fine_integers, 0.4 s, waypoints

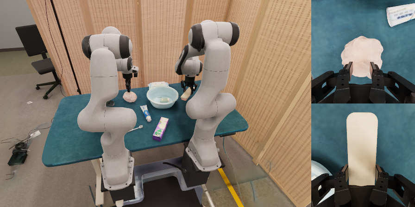R 475 -338 107, -2 -1 -100, -69 -73 2, 48. L 596 126 120, -1 0 -100, -98 18 1, 34. Camera -591 155 864, 78 -16 -61, -20 -98 0
47498,-33792,10675,29031,-11515,-199,4813,59568,12577,12009,20098,-24089,-78,3421

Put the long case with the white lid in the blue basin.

50132,-19701,15045,29108,-11635,-98,830,59585,12574,12012,20098,-24090,-78,3427
